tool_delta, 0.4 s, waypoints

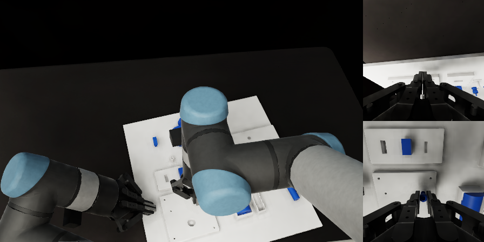R 41 710 284, 2 99 -13, 96 1 26, 12. L -77 722 263, 67 74 6, -9 0 100, 1. Camera 755, 0 82 57, 100 0 0

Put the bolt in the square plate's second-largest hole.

R497499499499510500489 L500500500500500500499
